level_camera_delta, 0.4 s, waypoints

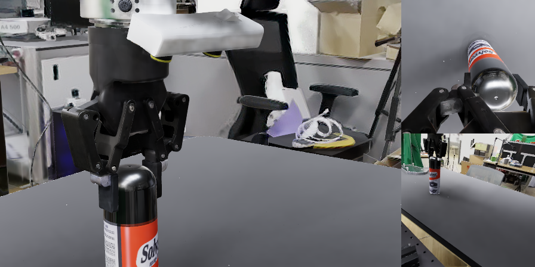R -68 197 572, -1 100 -1, -67 -1 -74, 52. Camera 355, 0 23 97, 100 0 0

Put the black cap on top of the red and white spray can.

R500500500500500500535
